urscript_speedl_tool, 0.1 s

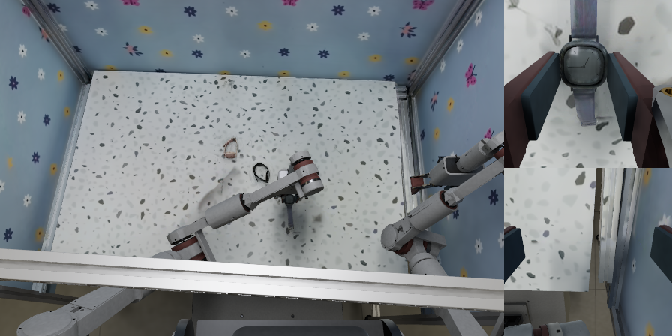R 464 996 320, 1 100 1, 100 0 -1, 78. L 111 1138 344, 1 100 1, 100 -1 1, 32. Camera 1212, 0 93 36, 100 0 0

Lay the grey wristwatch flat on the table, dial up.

speedl(in_tool([-0.002, 0.004, -0.006, 0.02, 0.06, 0.05]), a=5) # right
rq_move(0) # right
speedl(in_tool([0.001, -0.004, 0.138, 0.00, 0.00, 0.00]), a=5) # left
rq_move(186) # left
